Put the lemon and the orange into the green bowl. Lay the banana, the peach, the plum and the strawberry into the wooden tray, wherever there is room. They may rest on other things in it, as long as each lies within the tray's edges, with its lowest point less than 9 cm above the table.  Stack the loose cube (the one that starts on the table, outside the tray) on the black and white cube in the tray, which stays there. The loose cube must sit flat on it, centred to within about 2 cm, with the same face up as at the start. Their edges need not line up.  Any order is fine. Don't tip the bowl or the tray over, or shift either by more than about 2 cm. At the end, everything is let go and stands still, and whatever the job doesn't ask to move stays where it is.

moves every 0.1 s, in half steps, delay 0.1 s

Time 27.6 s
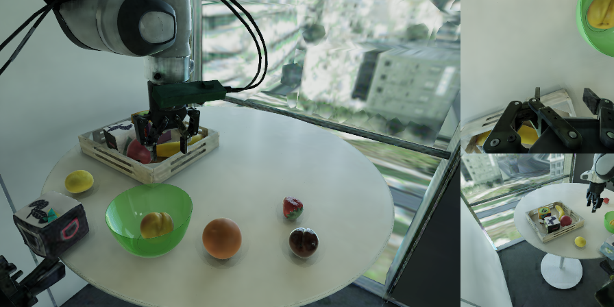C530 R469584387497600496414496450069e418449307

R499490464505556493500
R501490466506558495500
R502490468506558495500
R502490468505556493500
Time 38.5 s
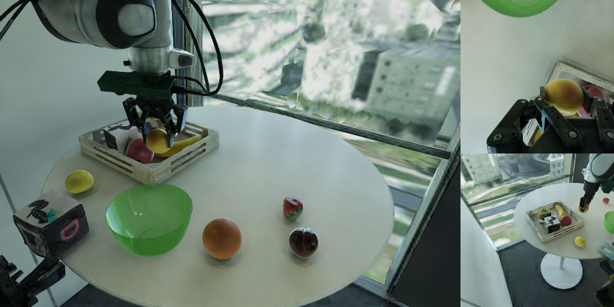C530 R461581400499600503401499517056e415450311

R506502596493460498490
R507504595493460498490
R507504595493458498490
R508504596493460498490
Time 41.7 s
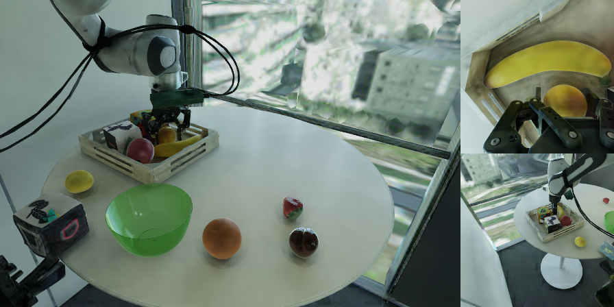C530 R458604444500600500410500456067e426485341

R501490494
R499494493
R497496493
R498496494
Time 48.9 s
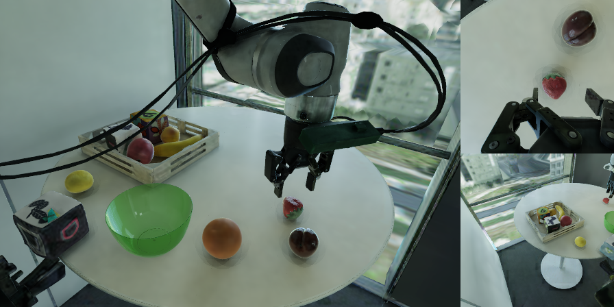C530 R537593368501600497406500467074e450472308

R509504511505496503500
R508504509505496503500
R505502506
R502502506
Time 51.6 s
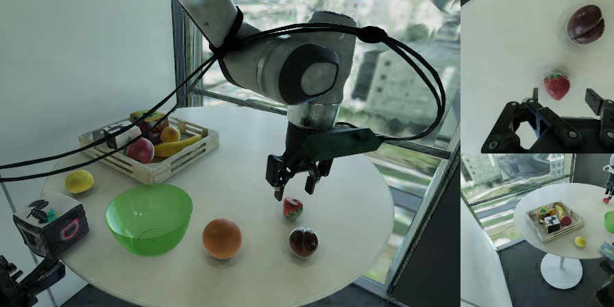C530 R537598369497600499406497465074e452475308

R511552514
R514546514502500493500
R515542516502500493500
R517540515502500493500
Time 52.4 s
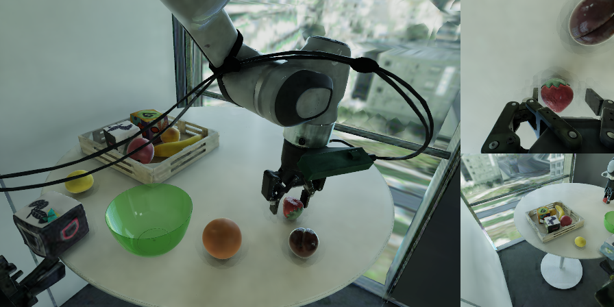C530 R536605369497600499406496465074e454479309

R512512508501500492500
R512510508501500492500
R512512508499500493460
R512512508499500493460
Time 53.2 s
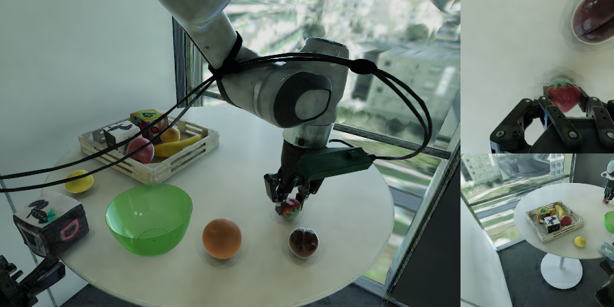C530 R537605370498600500407498465046e454479310

R506512501500500497460
R504512499500502497460
R504512499
R503512497
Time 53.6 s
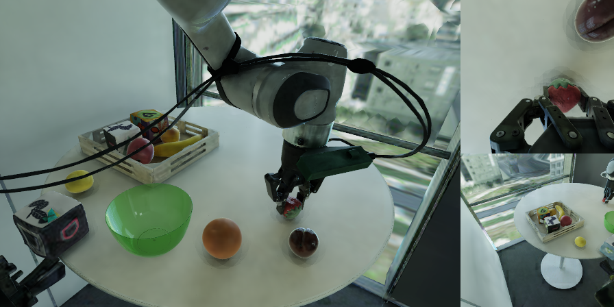C530 R538605370500600500406500465046e454479310

R500512497
R500512497
R500512497
R500512497
R500512497
R500512497
R500512497
R500512497
R500512497
R500512497
R495496497
R491480495
R480460511500504500490
R470442527500510500490
R454432545498514501490
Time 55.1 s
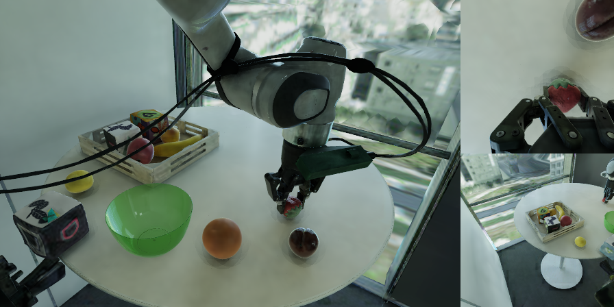C530 R537604372500600500406500467046e453479311

R442426555498518501490
R431434558497520503490
R423442555497522505490
R422450550497524505490
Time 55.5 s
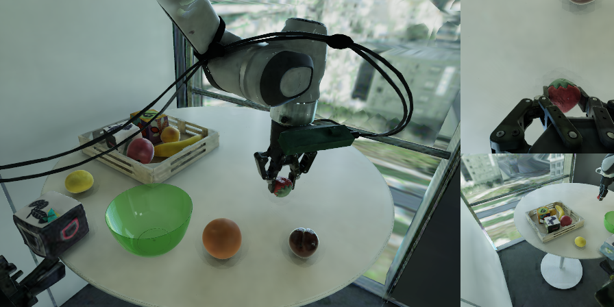C530 R531598384503600501403503476046e449476314

R423456547498524507490
R421458546498526507490
R420460547496526508490
R418462548496526508490
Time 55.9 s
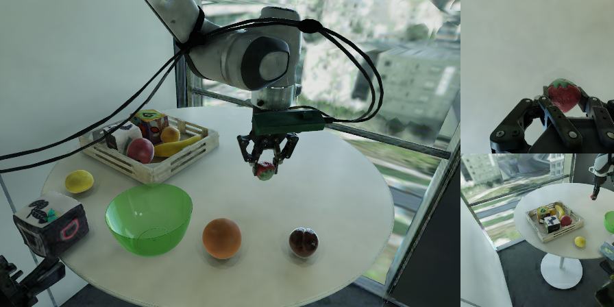C530 R523595395503600501401503487046e445475318

R419462550498526507490
R422462553498526507490
R425462553498526507490
R426462555499526508490
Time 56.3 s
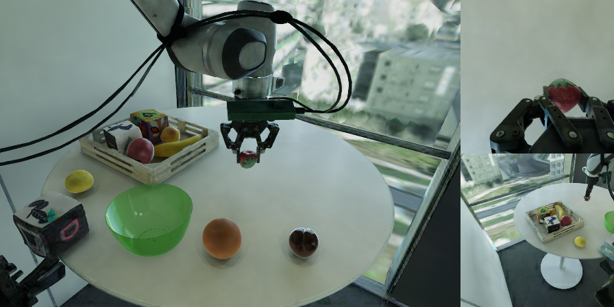C530 R513593405504600501400504499046e441474323

R427462556499526508490
R430462557499526508490
R431464558496526508490
R433466560496526508490
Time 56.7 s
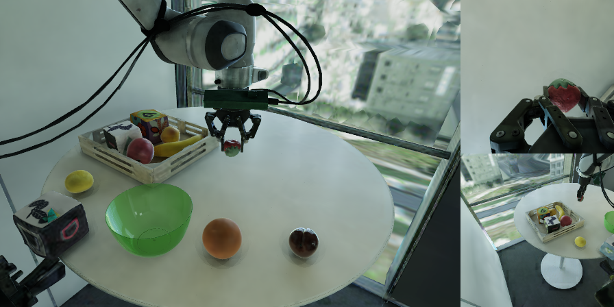C530 R504591415503600502401503512046e436474327

R434470564498526507490
R435474566499526508490
R436478567499526508490
R438480566498526510490
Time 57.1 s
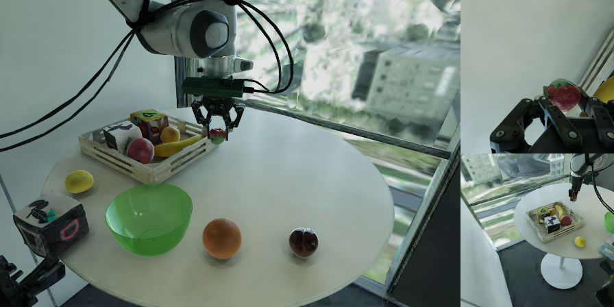C530 R494588426503600502403503524046e432475331

R439480568496526508490
R440482569496526508490
R439482570498526507490
R440488572498526507490
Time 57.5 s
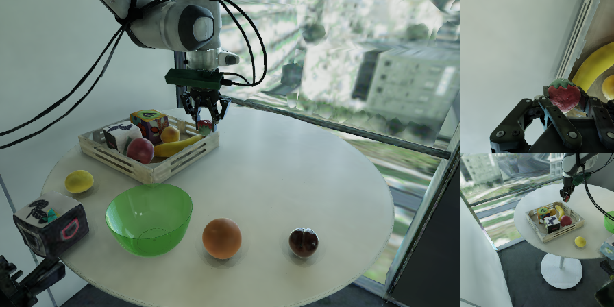C530 R485587436503600502407502536046e429479336

R440492572498524507490
R441498571496524508490
R443506572496524508490
R447518568496524508490
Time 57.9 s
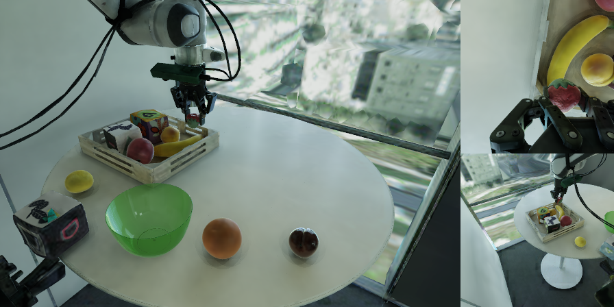C530 R477587446504600502411502545046e426484340

R452530567498522507490
R463546553498518507490
R475552539498514507490
R485544525498510507490
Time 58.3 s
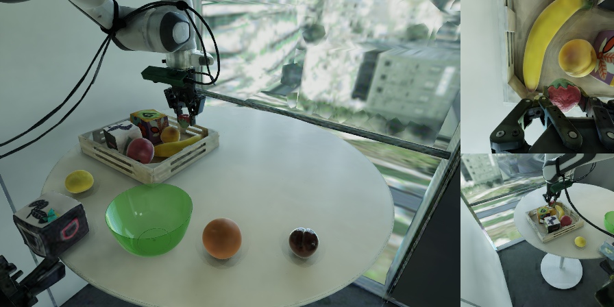C530 R470595456504600502416502554046e423495346

R493536513499506508490
R496524508499504508490
R497516503499504508490
R497508503499502508490
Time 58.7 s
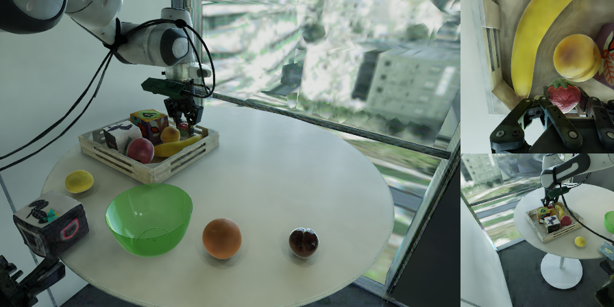C530 R469602457503600502417502556046e423502348

R496506501498502507490
R496504501498502507490
R496504498498502507490
R495504497498502507490
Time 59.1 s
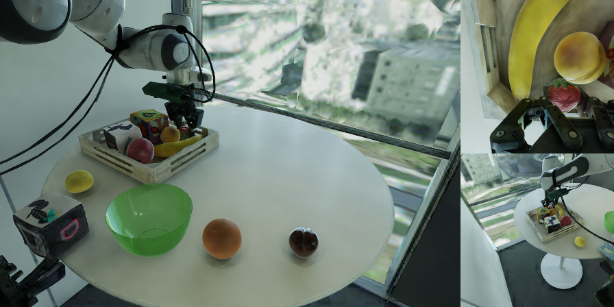C530 R470604458503600502417502556046e423504349

R492502491498502507490
R490500488498502507490
R490500488498502507490
R490500488498502507490
R490500488498502507514
R490500488498502507511
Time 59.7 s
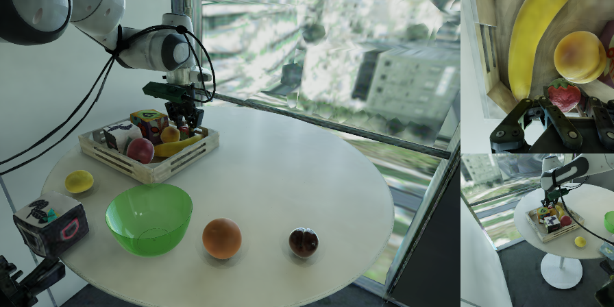C530 R470604458503600502417502556046e423504349

R490500488498502507511
R492498491499500506505
R498490494
R500486497
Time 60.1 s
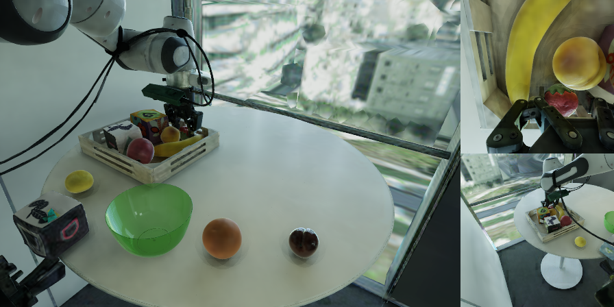C530 R468606457501600501418500557057e423504349

R503486497
R502488496
R500492497
R500496497
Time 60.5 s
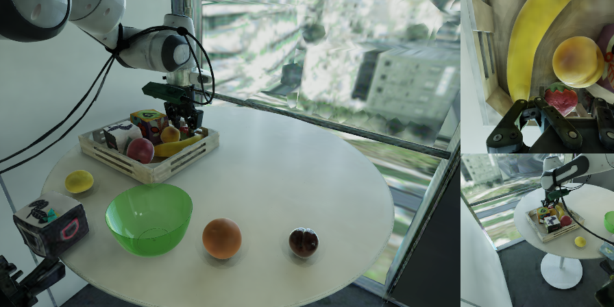C530 R469604457501600502418500557057e423503349

hold
hold
R497502500
hold
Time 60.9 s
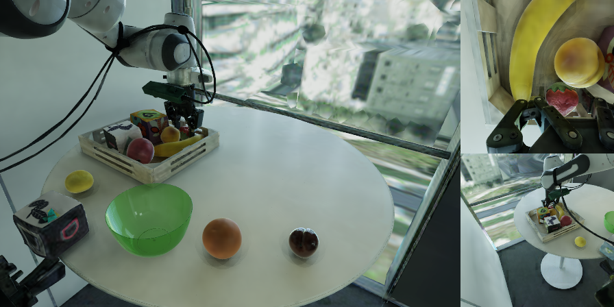C530 R469604456500600502417500556057e423502348

hold
hold
hold
hold
hold
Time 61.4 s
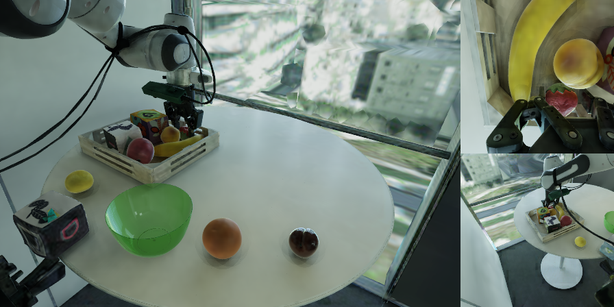C530 R469604456500600502417499556057e423501348

hold
R500484497
R497468493
R493440488
R489418483
R479408471
R469408456
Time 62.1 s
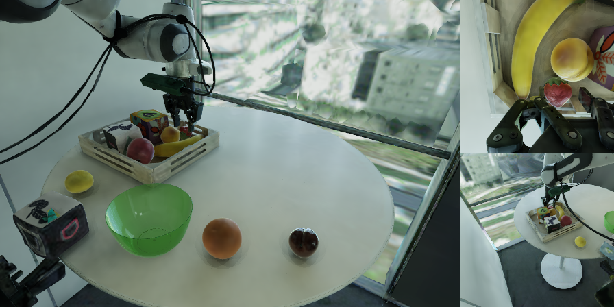C530 R468594457501600504417498556057e423494346

R457422437494502502527
R447436422493502501527
R441454411494502499524
R437468407496502498515
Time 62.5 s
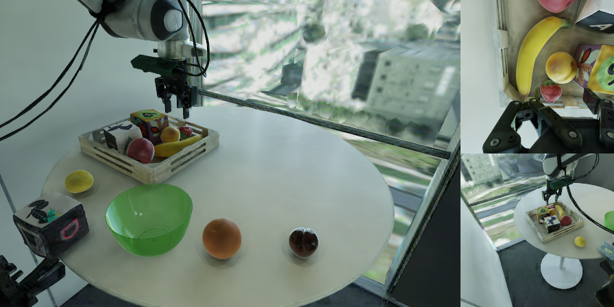C530 R462583449499600501417498555077e420481341

R434480406499504498507
R434486406500506497500
R437492407502506496500
R439494408502506496500
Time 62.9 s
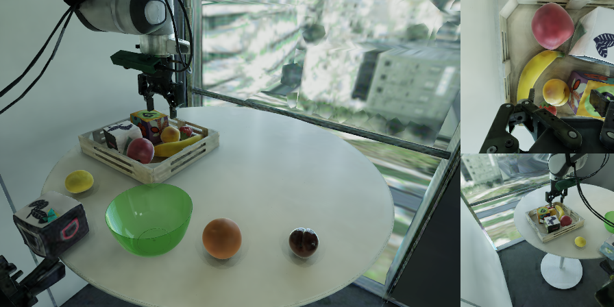C530 R453581437498600500416499555085e416468333

R440496410502506496500
R439496413502506496500
R441496414502506496500
R442494419503506495500
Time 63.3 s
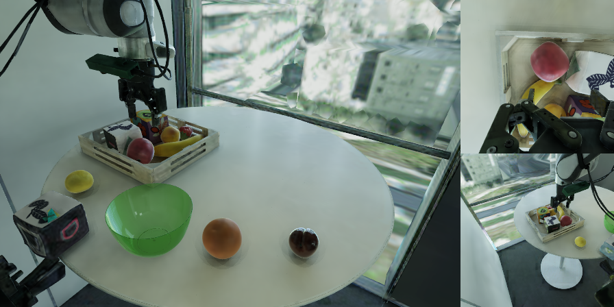C530 R443582424498600498416499554085e411458325

R443494420503506495500
R444492422505506496500
R445492423505506496500
R445492426505506496500
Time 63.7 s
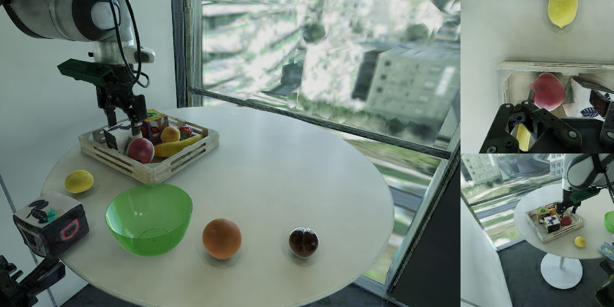C530 R434583411498600498416499554085e407451317

R445494429505506496500
R443496430505506496500
R445498432505506496500
R448500439506506495500
